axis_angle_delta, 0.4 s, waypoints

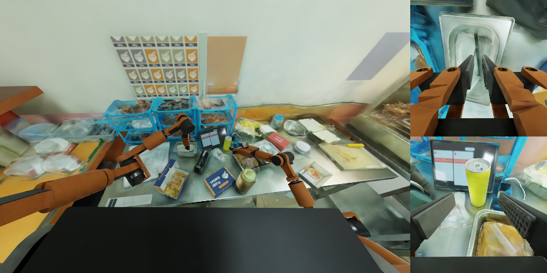R 581 -215 112, 71 41 -57, 50 -87 0, 71. L 577 120 98, 18 1 -98, -98 -6 -18, 14. Base. Camera 56 -1 770, 69 0 -73, 0 -100 1

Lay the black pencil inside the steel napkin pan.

right position: 0.0 0.0 0.0; rotation: 0.63 -0.31 0.71 0.1; gripper: 7.3
left position: -0.8 0.3 4.6; rotation: 0.65 0.16 0.74 0.1; gripper: 1.6
base: 0.0 0.0 0.0
